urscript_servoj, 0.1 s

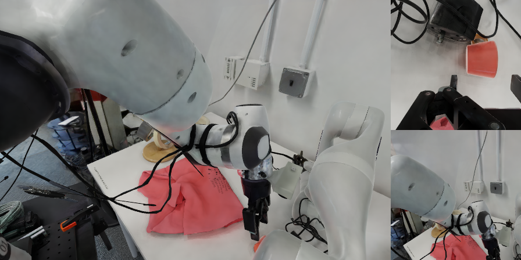R joints -44 45 34 -103 -61 128 -89, 609 -217 69, -5 -36 -93, -90 -39 20, 69. Camera 292 -408 598, 43 73 -53, 86 -50 0
servoj([-0.7617, 0.7881, 0.5897, -1.7991, -1.0626, 2.2317, -1.5484])
rq_move(51)

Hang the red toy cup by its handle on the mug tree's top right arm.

servoj([-0.7598, 0.8061, 0.5796, -1.7825, -1.0674, 2.2323, -1.5520])
rq_move(50)
